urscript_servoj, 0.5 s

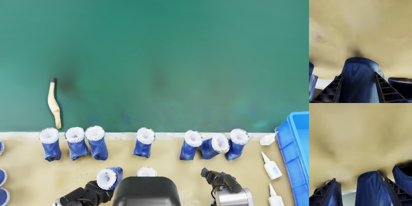R joints 22 -28 -12 -139 -31 75 112, 285 -330 50, 47 3 -88, 21 97 14, 83. L joints 29 27 -10 -143 33 63 -84, 237 150 35, 44 -38 -81, 43 89 -17, 54. Camera 17 -31 1277, 45 -2 -89, -1 -100 2
servoj([0.3781, -0.4801, -0.2115, -2.4302, -0.5448, 1.3168, 1.9462]) # right
rq_move(50) # right
servoj([0.5074, 0.4709, -0.1676, -2.4999, 0.5734, 1.1020, -1.4719]) # left
rq_move(122) # left

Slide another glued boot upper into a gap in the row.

servoj([0.2973, 0.2835, -0.2533, -2.4230, 0.3044, 1.2601, -1.5896]) # left
rq_move(125) # left
